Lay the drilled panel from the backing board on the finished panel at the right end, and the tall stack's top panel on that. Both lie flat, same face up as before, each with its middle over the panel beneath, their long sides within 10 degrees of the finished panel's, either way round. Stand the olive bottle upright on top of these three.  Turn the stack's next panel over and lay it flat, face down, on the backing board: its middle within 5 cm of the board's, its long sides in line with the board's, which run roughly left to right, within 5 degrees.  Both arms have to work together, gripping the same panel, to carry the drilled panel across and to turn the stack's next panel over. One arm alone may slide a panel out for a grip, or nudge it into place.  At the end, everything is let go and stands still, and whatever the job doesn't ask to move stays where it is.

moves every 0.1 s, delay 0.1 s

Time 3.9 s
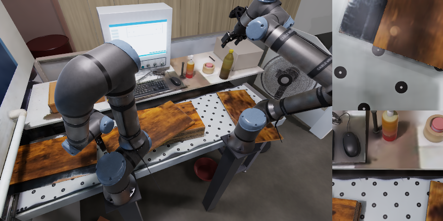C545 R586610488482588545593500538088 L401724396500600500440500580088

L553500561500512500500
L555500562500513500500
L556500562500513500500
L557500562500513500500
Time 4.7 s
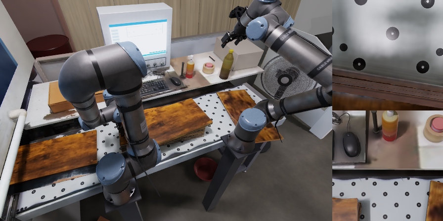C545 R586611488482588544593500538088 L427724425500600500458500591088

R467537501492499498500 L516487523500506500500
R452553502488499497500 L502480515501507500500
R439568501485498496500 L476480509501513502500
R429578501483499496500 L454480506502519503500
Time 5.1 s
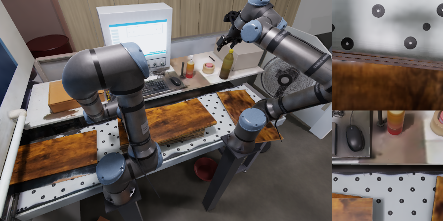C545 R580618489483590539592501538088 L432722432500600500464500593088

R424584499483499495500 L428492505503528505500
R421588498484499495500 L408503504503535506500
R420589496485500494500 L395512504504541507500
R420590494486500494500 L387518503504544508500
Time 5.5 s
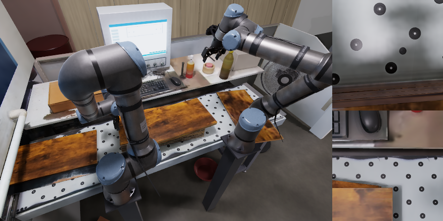C545 R562637489486595526592503539088 L417720433497600502484497599088

R420590493487500494500 L383521502505546509500
R421590491487500494500 L381523502505547509500
R421591490488500494500 L381524501506547510500
R421591489489500494500 L380524500507547510500
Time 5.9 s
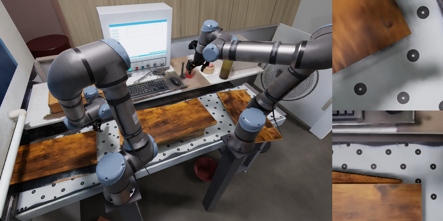C545 R542658488491598515592503539088 L390725434493599508522494597088

R421591489491501494500 L380524498508547511500
R421591488492501495500 L380524497508547512500
R421590488493501495500 L380524496509547513500
R421591487494501496500 L381525496510547514500
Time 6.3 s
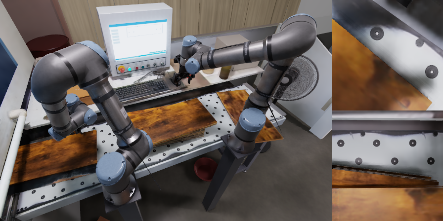C545 R524680485496600507592501538088 L362731434490598518558491581088

R423590486494501496500 L383525495511546515500
R425588486495501497500 L385525494511545516500
R435576488496501498500 L401521494510539515500
R445565489497501498500 L416518494509533513500
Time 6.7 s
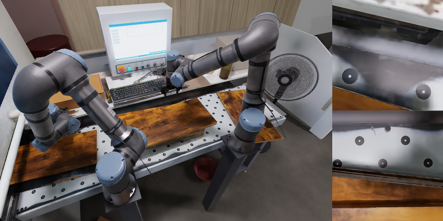C545 R505702482499600502593500537088 L334737433488594531585494552088

R462545492 L442512496507523510500
R476529495 L463508497504515506500
R487516497 L480504499502508504500
R493508499 L489502499501504502500
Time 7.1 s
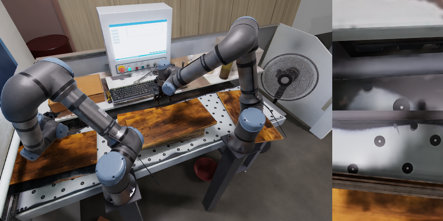C545 R495713480500600500593500537088 L319740432488591539594499533088

R496503500 L495501500
R498501500 L497501500
hold
hold
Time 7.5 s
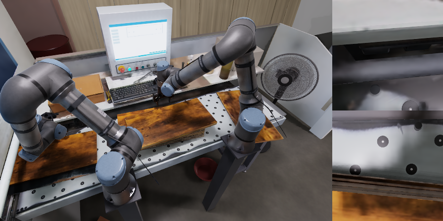C545 R494715480501600500593499537088 L316740432488591540596500529088

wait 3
R497504501 L500504502
R494509502500499500500 L500508504
R492518502 L498515507
R490526502500498500500 L497521510
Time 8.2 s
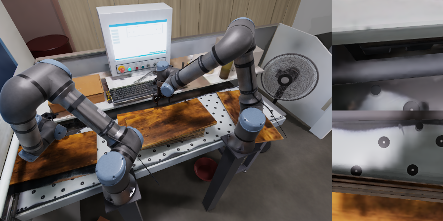C545 R493716480500600500593500537088 L316741432488591540596500530088

R494528498 L497522511
R497527494 L497520510
R504520483 L499515504
R511514473 L501509498499500500500
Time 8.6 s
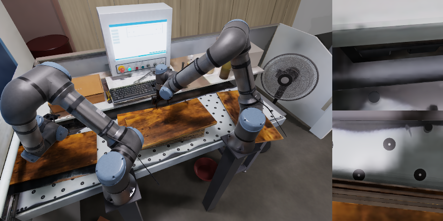C545 R491722480500600500592500538088 L315746434488591540596500530088

R515508467 L505506483493499498500
R516503464 L508503469488499496500
R514498469 L512503451480498493500
R511494476 L514502438473497491500
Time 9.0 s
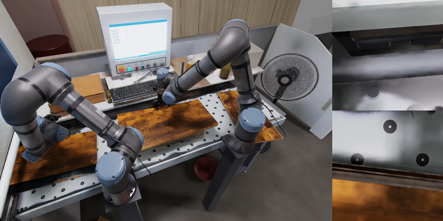C545 R494725473500600500592500538088 L316748432489593536595500530088

R508492482 L516501428470496490500
R507491486 L518501422469496490500
R500500500 L500500500500500500500
R500500500 L500500500
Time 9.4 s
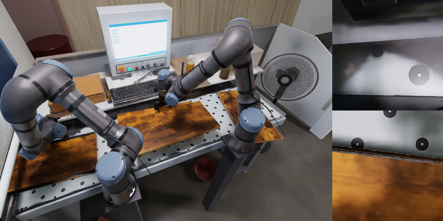C545 R496723468500600500592500538088 L318749421493597521595500532088

R499502502 L496499519506501502500
R499501502 L496499520506501502500
L498500513503501501500
L499500508
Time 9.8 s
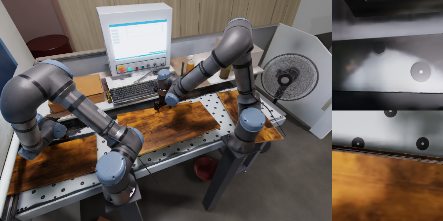C545 R495723469500600500592500538088 L318749422493597522595500532088

L500500505
L500500503
hold
hold
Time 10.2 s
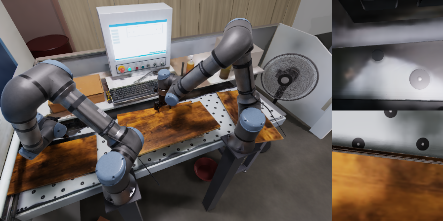C545 R495723469500600500592500538088 L317749424492597524595500532088

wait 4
R501499500 L501499497
R501498500 L502498496
R502497498 L505498489
R503496495 L509497482501499500500
R506496488 L512498469499498500500
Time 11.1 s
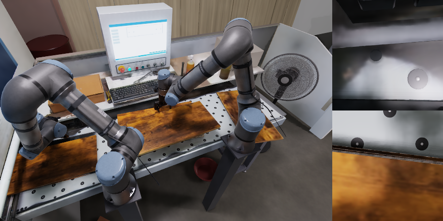C545 R496723469501600500592499538088 L318749424493597524595500531088

R508497481 L514498458497497499500
R511498474 L515499446494497498500
R513499468 L515499436491496497500
R513498468 L515500430489496496500
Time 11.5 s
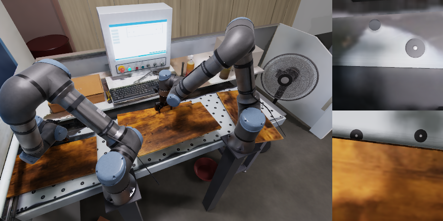C545 R497722465501600500592499538088 L321749415493597522594499533088

R512497470 L515500426487495496500
R507487478 L516500426487495496500
R503477486 L516500426487495495500
R499467494 L515499431488496496500
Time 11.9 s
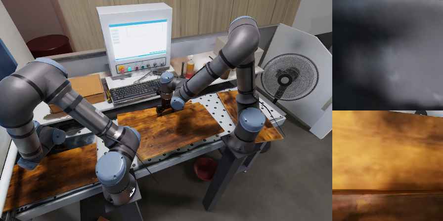C545 R500721458501600500592499538088 L325749398496599512593500536088

R496460499 L513499437489496496500
R495464502 L510496449492497497500
R495471502 L508493461494497497500
R496480502 L509482470498501500500
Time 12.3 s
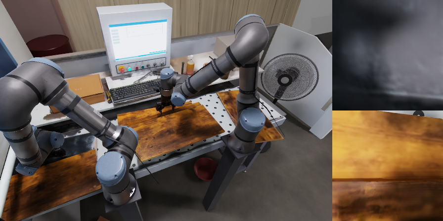C545 R500714457501600500592499538088 L328749383499600503592500539088

R498488501 L511472475502504502500
R498493501 L521464466510513507500
R499496501 L531458456517520512500
R499497500 L541460442523528518500
